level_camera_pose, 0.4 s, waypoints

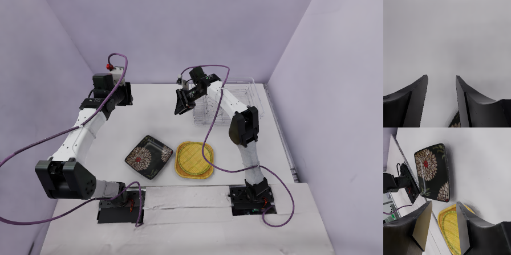R -56 676 506, -79 61 -10, 48 71 52, 36. L -297 601 530, 3 55 84, 100 0 -4, 40. Camera 852, 2 85 52, 100 -2 0
R486669377421561490548571552036 L426650383503555584600500496040

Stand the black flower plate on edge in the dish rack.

R470690362422554468536580548036 L426651383503555583600500496040
